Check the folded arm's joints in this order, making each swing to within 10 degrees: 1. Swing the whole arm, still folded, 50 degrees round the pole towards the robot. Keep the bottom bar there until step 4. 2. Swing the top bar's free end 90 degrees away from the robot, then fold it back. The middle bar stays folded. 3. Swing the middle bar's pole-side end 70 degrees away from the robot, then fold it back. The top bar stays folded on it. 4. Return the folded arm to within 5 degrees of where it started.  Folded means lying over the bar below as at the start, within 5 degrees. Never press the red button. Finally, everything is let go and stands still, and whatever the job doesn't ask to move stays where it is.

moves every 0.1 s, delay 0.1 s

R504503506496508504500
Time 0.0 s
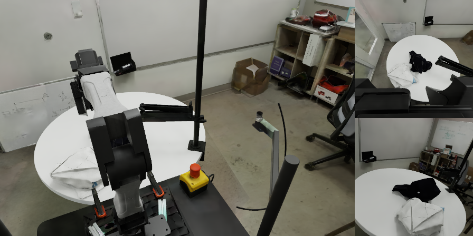C536 R433617423470565570591498540073

R508506512491515508500
R515513525483529516500
R519523533476539522500
R523530540472548527500
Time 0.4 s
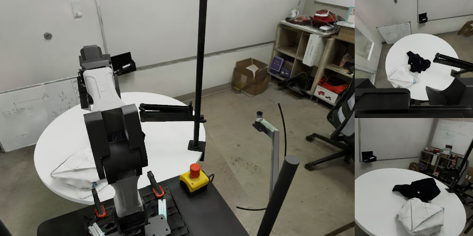C536 R437617428477568570597508524073

R523531543472553530500
R524529548474557531500
R524529551476560530500
R525530554479563528500
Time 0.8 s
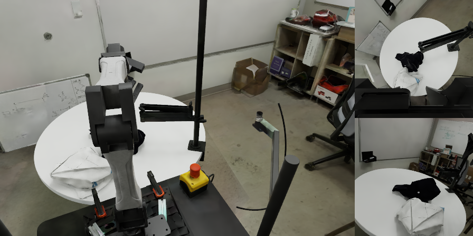C536 R446626443493582557589531466073

R527532556482566525500
R530533558486565521500
R533533559489564517500
R533532555493552512500
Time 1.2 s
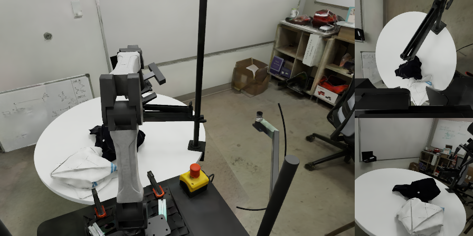C536 R454634461503591542543537418073

R532532551496541509500
R528536542497528507500
R525542536497520505500
R518550527497513503500
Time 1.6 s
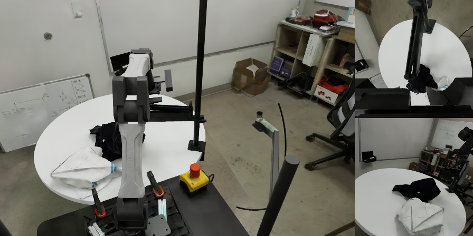C536 R463641477509592538506537407073

R513556523497508502500
R509550514496505501500
R508547505494504501500
R507538500494503501500
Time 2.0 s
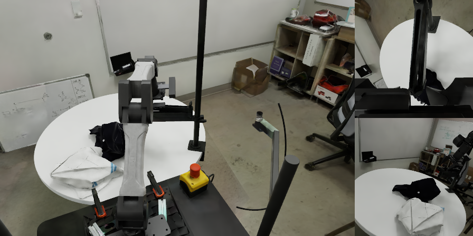C536 R466651486510591540500540408073

R507531496494503501500
R506529494493503501500
R505529493492503501500
R505529493493503501500
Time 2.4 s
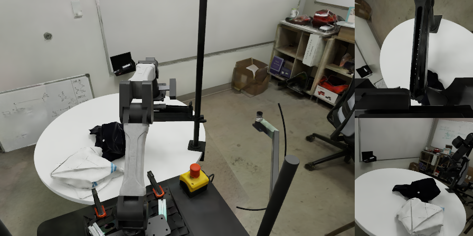C536 R466652487510591540499541409073

R505528494493503501500
R505523494494502501500
R503516496496501500500
R501507497
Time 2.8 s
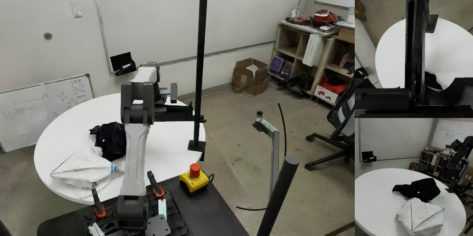C536 R468658486510593536497536407073

R499501498
hold
hold
hold
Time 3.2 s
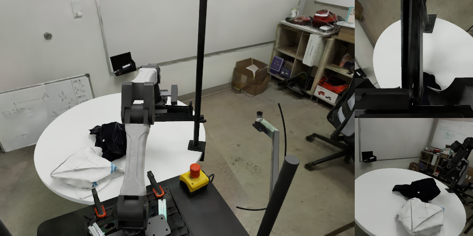C536 R468659486510593534497535406073

hold
R499498500500500500460
R499498500500500500460
R499498501500500500460
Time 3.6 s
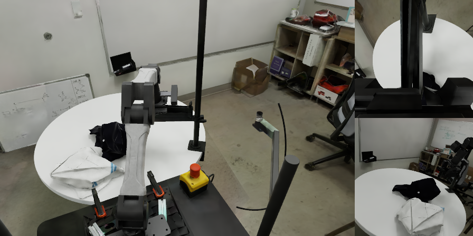C536 R468659486510593535496535406053

R499499499499499500460
R499499499500499500460
R499498500500499500460
R499499498
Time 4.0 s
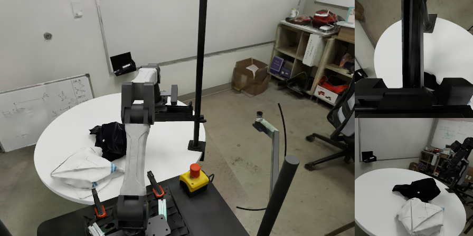C536 R468659486510593535496536407047

R499499498
R499500488499494500490
R499500478499488500490
R501501461498480499490
R504501447497473498490
R507500435494467497490
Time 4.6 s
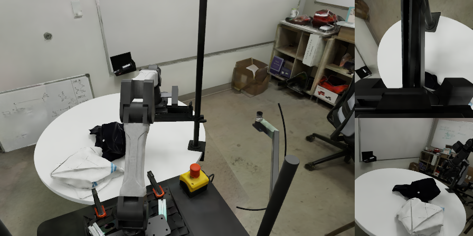C536 R468659484508591541499541409048

R511501430493464496490
R516500430494462496490
R521500429494461496490
R526500430495461496490
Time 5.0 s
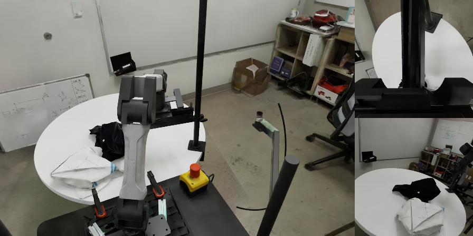C536 R469659470497591542522541412049

R530499431496461495490
R536499433497461495490
R541499435497461494490
R545499439498462494490
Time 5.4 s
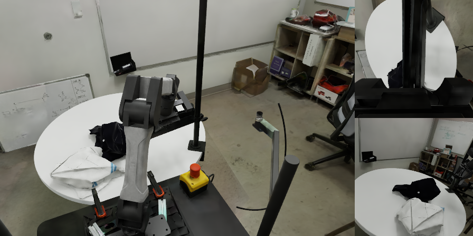C536 R475659456483591538547541422049

R548499442500464493490
R546498450501469492490
R542498458501474492490
R535498467501479492490
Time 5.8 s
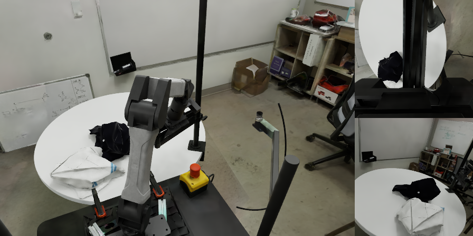C536 R483659444474591532565541436049

R530498472501482493490
R526498477501485493490
R523498479501487493490
R515498486501493493490
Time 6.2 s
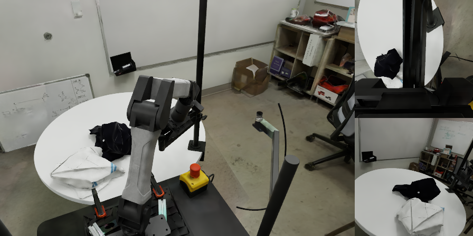C536 R486659441472591530570541441049

R508498492500497493490
R504498494500500493490
R500498497500503493490
R500499496499502495490
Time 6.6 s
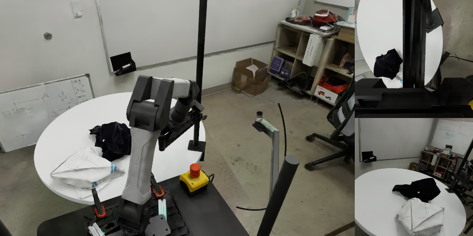C536 R486659441474592530570540440048

R500499495499500496490
R500500495
R500499495
R500500495
R499499495
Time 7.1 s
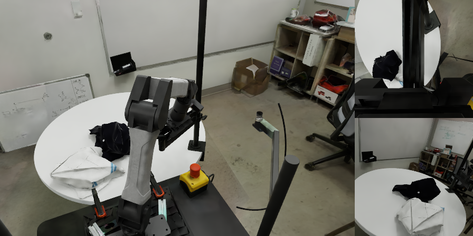C536 R486659441477592530570537439047

R500500495
R500500495
R500500497
R500500497
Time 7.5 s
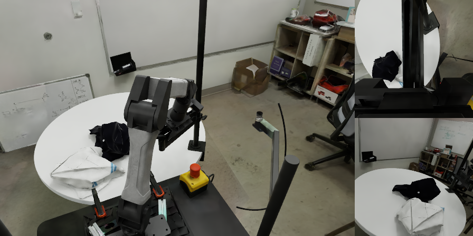C536 R486659441478593531569537438046

R500500497
R499499497
R499499497
R500499497
R500499497
R500499497
R499499497
R499499497
R500499497500498500516
R500499497500498500516
R499500497500498500516
R501496502
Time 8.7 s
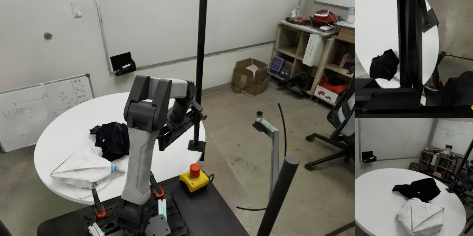C536 R486660439478594527570535438062

R502493507504500499500
R502493507504500499500
R502494507503500499500
R505482502503500499500
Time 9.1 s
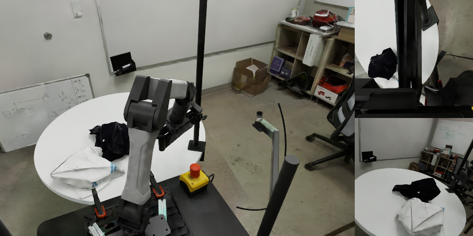C536 R486660438478594527571535438063

R507471498
R510461496503501499500
R512458497504501499500
R511465501506492495500
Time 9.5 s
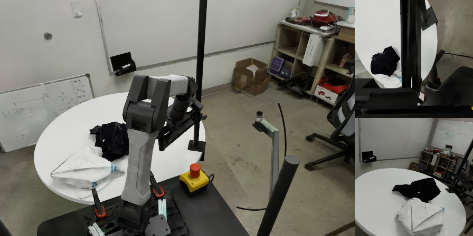C536 R487653436477594526571534438063

R508475503507483492500
R506483506509467486500
R505487507510454481500
R504491511510443478500
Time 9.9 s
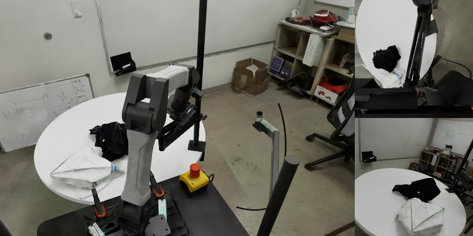C536 R490645436481594529584531456063

R504496511509438477500
R507502512508436477500
R508508511506435477500
R508509512504434477500
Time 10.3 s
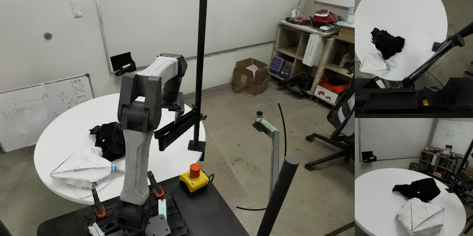C536 R490641439485594530597508524063

R507508512503433477500
R507506514503432477500
R507505515503432478500
R506506513502432478500
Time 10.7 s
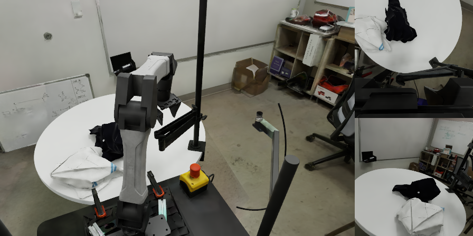C536 R492641442487596527566488574063

R505508511501432478500
R502510509500437480500
R501508511502443483500
R499511509502459488500
